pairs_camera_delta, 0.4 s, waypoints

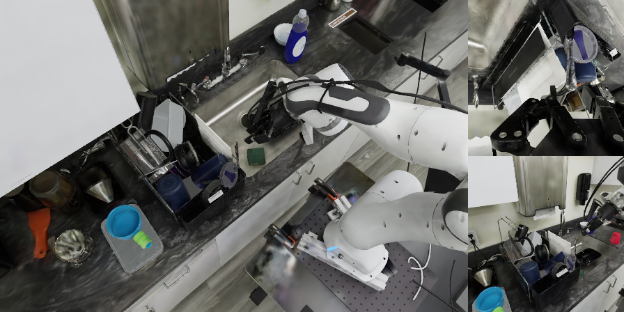R 50 -65 1063, -68 42 60, -16 71 -68, 42. Camera 1367, 0 -45 -89

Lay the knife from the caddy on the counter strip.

position x=-1 y=+9 z=-10 rotation rx=-0.3 ry=-2.5 rz=+0.1 grip=-1
